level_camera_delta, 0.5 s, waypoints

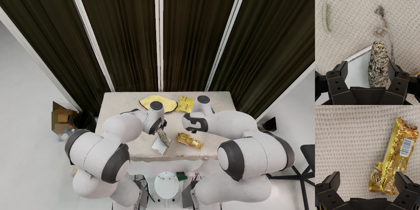R 230 1033 514, -2 100 -1, -13 -1 -99, 80. L -23 1031 482, 0 100 1, 86 0 51, 60. Camera 1169, -2 82 56, 100 2 0

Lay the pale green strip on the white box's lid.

R534522673491428509499 L370546513498504500501
